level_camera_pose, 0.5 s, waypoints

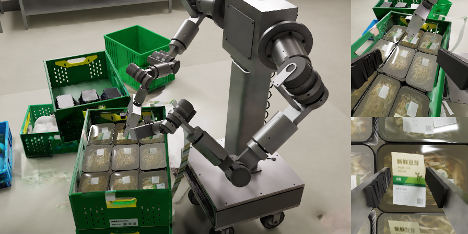R -245 1142 1549, -40 92 -3, -7 0 100, 48. L -130 959 1307, -36 58 73, 90 0 43, 76. Camera 1905, 0 56 83, 100 0 0
R439786637460592497493500600048 L468740577464558573590500543076

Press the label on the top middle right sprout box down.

R439791637460592497493500600030
